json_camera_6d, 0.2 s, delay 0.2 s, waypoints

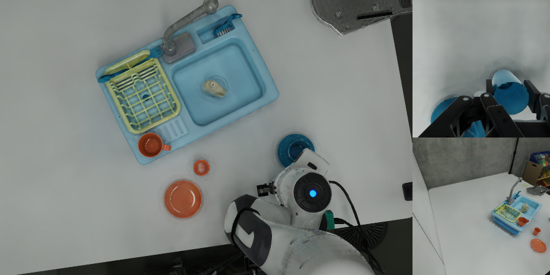R 188 123 1104, 0 8 100, -99 15 -1, 42. Camera 1154, 0 -7 -100
{"arm": {"position": [0.188, 0.123, 1.104], "rotation": [0.151, 0.985, -0.078, -0.989, 0.151, -0.009], "gripper": 0.042}}

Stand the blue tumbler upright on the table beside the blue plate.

{"arm": {"position": [0.188, 0.122, 1.106], "rotation": [0.159, 0.984, -0.078, -0.987, 0.158, -0.011], "gripper": 0.002}}
